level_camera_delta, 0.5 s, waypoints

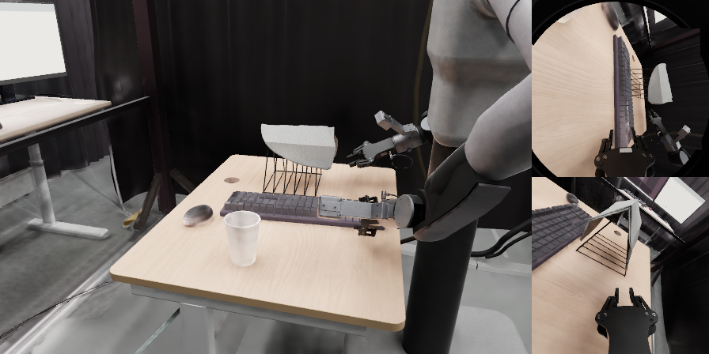R 278 437 1235, -87 46 19, -4 -44 90, 24. L 218 443 852, -19 49 85, 9 -86 51, 43. Camera 501, 0 37 93, 100 0 0

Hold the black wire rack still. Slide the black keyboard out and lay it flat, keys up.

R500500500500500500501 L500498497500500500501
